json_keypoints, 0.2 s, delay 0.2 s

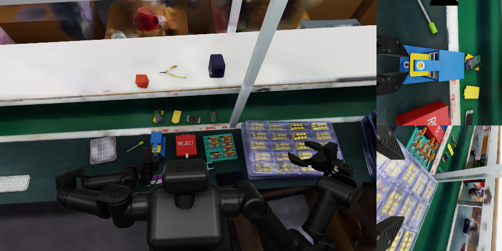R 264 -555 265, 71 39 -59, 47 -88 -3, 108. L 344 174 40, 63 -4 -78, -6 -100 0, 31. Camera -108 -19 1274, 47 -1 -89, -6 -100 -2
{"right": {"points": [179.1, -602.1, 335.4, 233.8, -498.5, 266.4, 293.8, -611.3, 262.9]}, "left": {"points": [268.7, 178.7, 132.8, 342.9, 148.8, 39.7, 345.9, 200.0, 39.8]}}

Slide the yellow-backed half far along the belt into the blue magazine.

{"left": {"points": [281.2, 177.6, 135.0, 356.0, 147.3, 42.5, 359.1, 198.6, 42.5]}}
